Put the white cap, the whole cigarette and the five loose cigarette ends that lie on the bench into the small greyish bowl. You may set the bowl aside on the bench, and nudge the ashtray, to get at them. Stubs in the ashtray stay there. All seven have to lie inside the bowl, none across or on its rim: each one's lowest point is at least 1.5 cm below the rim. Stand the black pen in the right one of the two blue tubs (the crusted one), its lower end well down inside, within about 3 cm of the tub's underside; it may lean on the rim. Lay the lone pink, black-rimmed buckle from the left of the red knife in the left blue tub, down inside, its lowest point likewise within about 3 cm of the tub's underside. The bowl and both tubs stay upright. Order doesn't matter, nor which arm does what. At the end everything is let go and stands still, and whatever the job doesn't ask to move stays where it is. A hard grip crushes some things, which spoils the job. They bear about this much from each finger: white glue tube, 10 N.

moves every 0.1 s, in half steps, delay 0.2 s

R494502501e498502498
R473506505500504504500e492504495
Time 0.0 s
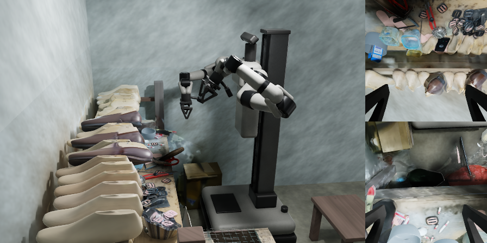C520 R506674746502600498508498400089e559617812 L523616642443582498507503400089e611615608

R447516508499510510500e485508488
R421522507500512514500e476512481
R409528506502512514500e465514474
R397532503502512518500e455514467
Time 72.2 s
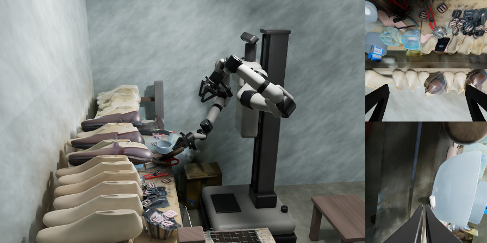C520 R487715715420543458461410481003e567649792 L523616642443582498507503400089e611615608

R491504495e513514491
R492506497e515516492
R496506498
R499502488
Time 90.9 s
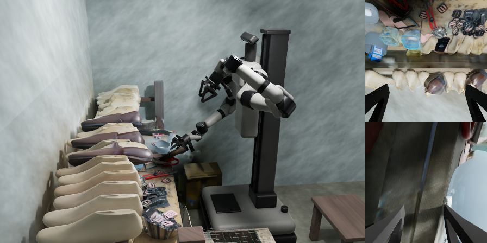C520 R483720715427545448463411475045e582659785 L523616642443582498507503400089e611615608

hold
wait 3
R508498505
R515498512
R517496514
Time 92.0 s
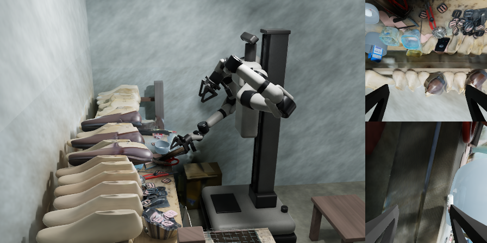C520 R486720715427544448463410475068e583659785 L523616642443582498507503400089e611615608

R506508501493508509500
R502510502493508511500
R502512502493508511500
R500508504493508511500
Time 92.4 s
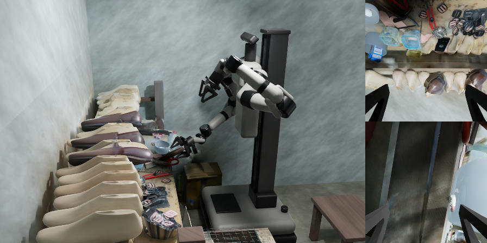C520 R487722715422538450468407480081e586661782 L523616642443582498507503400089e611615608

R498506504493508511500e516516468
R498506504495506511500e518518464
R498506504495506509500
R496504502496506504500
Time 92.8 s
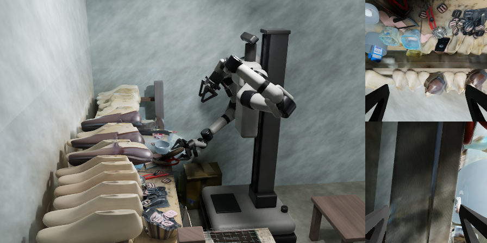C520 R488724714418530451474405485081e587664777 L523616642443582498507503400089e611615608

R492502503
R487500505
R491502507
R487496505e508508481
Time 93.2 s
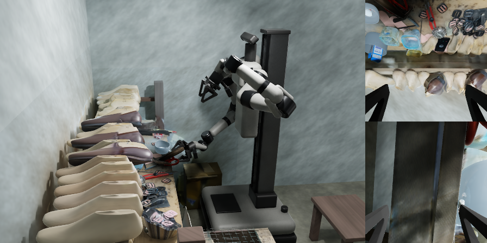C520 R488725713417528452475404488081e588666773 L523616642443582498507503400089e611615608

R486496502e509510477
R490498503
hold
R501506506
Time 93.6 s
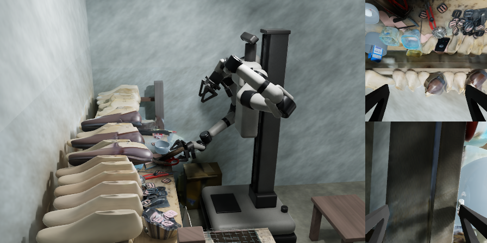C520 R485724713416526452477403488081e588667770 L523616642443582498507503400089e611615608

R501506506
R501504506
R500502504
R500500504
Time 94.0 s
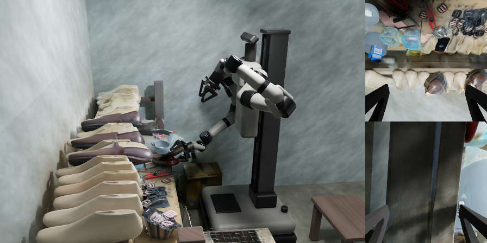C520 R485725713416526452477403488081e588667770 L523616642443582498507503400089e611615608

hold
hold
hold
hold
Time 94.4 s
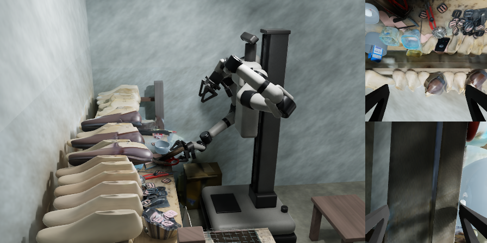C520 R485725713416526453477403488081e588667770 L523616642443582498507503400089e611615608

R498500500
R494500499
R492498499
R492500497
R490498497
R490498497e502506484
R490498497e504506480
R492498497
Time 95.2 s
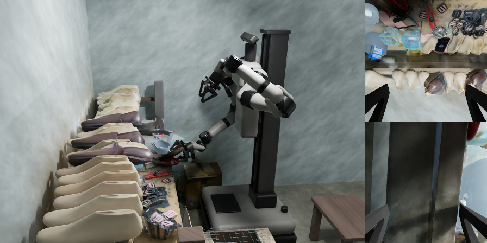C520 R484725713416526453477403488081e588667769 L523616642443582498507503400089e611615608

R501500492
R500500496
hold
hold
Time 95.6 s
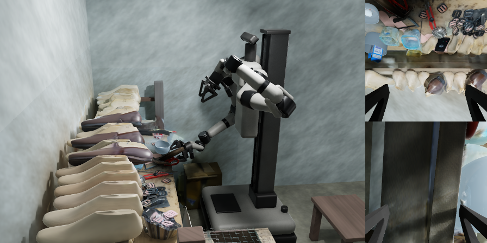C520 R482724713416526453477403488081e588668767 L523616642443582498507503400089e611615608

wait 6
R498500498
R496500498
R496500498
R496500498
R496500500
hold
R502500502
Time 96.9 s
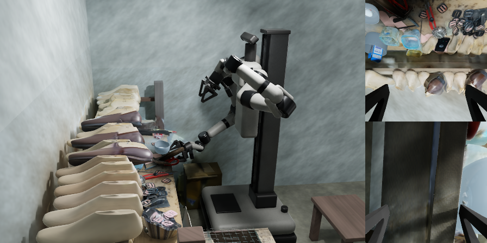C520 R482725712416526453477403489082e588668766 L523616642443582498507503400089e611615608

R506500503
R508498503e515502492
R506498503e515504490
R508498505
R506496505
R507496507
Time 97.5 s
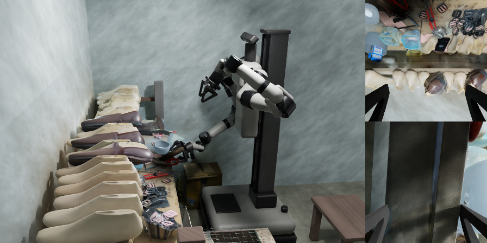C520 R484725712416527452476404488082e590668765 L523616642443582498507503400089e611615608

R507494507
R507494507
R507498509
R503498508e511502493
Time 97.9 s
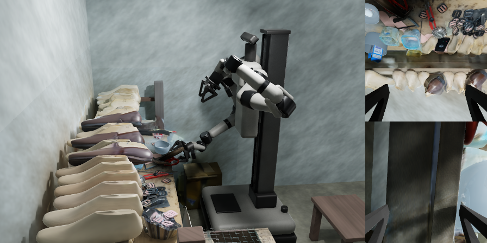C520 R485725712416526452476404489082e591668765 L523616642443582498507503400089e611615608

R499496508e509502493
R497494506
R496490498
R496492500
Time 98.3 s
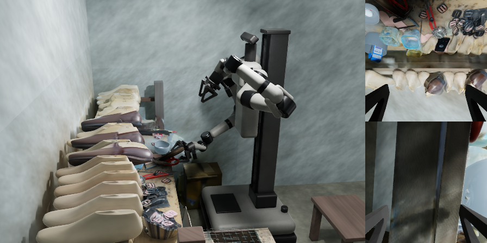C520 R487726713416527453476404488082e593668765 L523616642443582498507503400089e611615608

R498494500
R498496500
hold
hold
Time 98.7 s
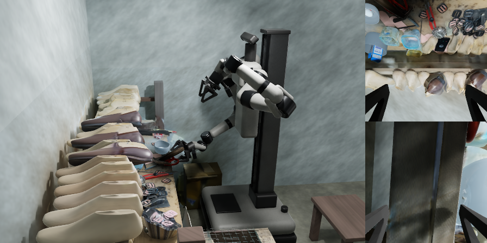C520 R486725713416527453476404488082e593668765 L523616642443582498507503400089e611615608

hold
R508490505500500500460
R515482508500500498460
R517470514502506482460
R518466522504510466476
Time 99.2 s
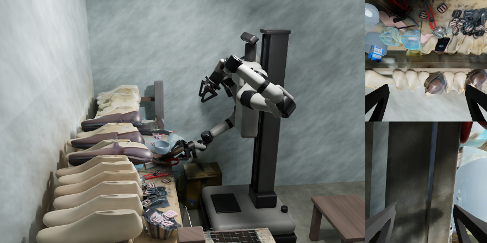C520 R486722713416526452477403489057e595668765 L523616642443582498507503400089e611615608

R507442525504512466492
R501434530506512464500
R478434532504512464500
R460442532502512466500
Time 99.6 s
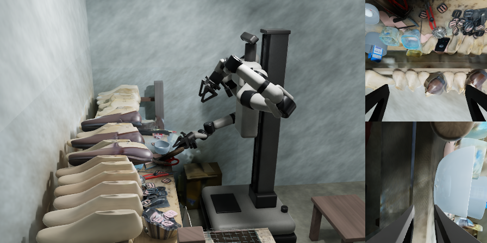C520 R488712716421545459456411488023e603666769 L523616642443582498507503400089e611615608

R442450534504512466500
R430448532504512468500e423510503
R439458521500508480500e431506504
R458474515501506488500
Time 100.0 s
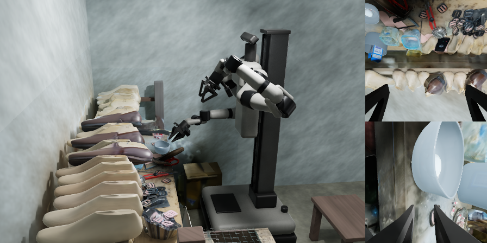C520 R481703723433567467433427490023e600666770 L523616642443582498507503400089e611615608

R475492511502506486500
R475494511500504486500
R471492509499504488500
R470494515501506490500
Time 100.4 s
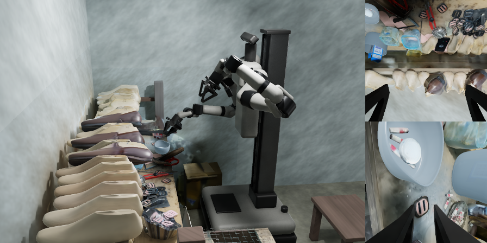C520 R473697726439574470425434491023e589667770 L523616642443582498507503400089e611615608

R472498513501506488500
R472500515500506486500
R468500515499504488500
R468500515501504488500
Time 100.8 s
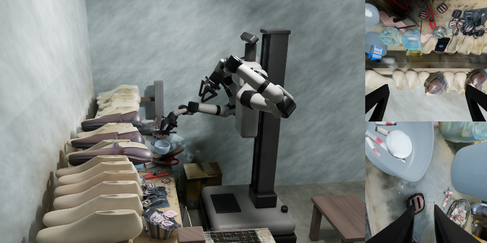C520 R469696728444578472420440493023e583667769 L523616642443582498507503400089e611615608

R470500515501506488500
R472498515499506488500
R472502515499506488500
R472508515501504488500
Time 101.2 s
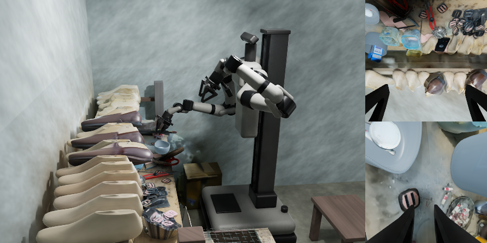C520 R462696731451583475415448495023e575666768 L523616642443582498507503400089e611615608

R472508513499504488500
R472506515499506488500
R470506515499506488500
R472506513499504488500
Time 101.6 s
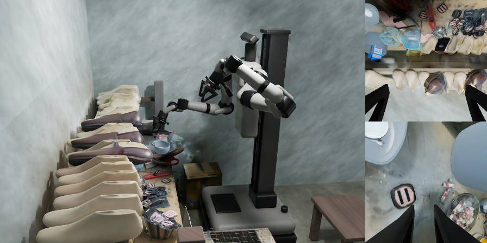C520 R457698734457587477411455497023e567665768 L523616642443582498507503400089e611615608

R472508513502506486500
R473508511501506488500
R473508511501504488500
R475508511501504488500
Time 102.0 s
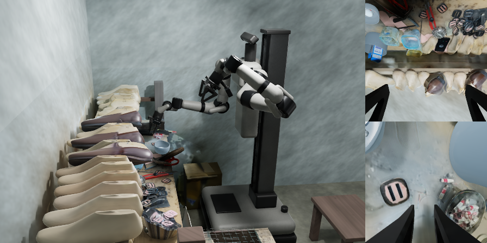C520 R452700736464591479407463499023e560662766 L523616642443582498507503400089e611615608

R477506511499504490500
R479504508499504490500e465478508
R481506510499504490500e467476510
R487502507
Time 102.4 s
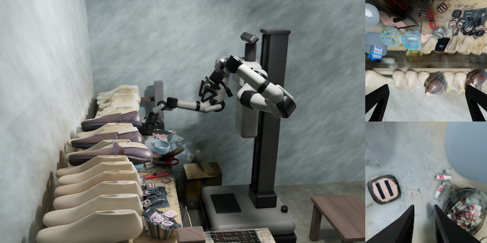C520 R448701738471593480404470501023e553659765 L523616642443582498507503400089e611615608

R494506501501502494500
R494512501501502490500
R492514501501504488500
R488506497501502490500
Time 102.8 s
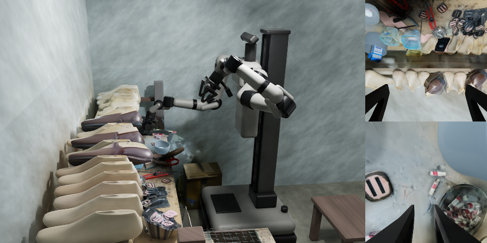C520 R445701739473594480404473503023e549656766 L523616642443582498507503400089e611615608

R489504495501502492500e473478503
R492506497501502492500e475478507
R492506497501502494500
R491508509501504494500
